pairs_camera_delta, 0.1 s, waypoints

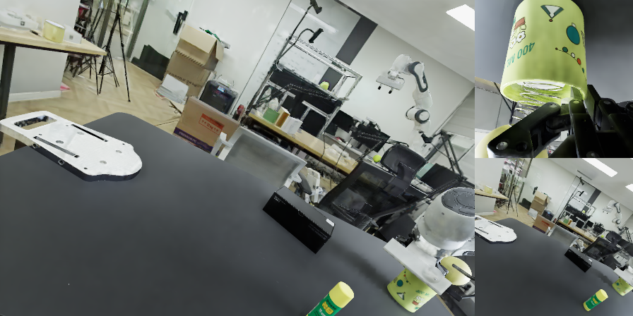R 514 321 694, 18 70 69, -54 -52 66, 8. Camera 355, 47 -81 -35

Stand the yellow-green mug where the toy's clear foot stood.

position x=+7 y=-5 z=+12 rotation rx=+0.9 ry=+0.6 rz=-0.8 grip=-8
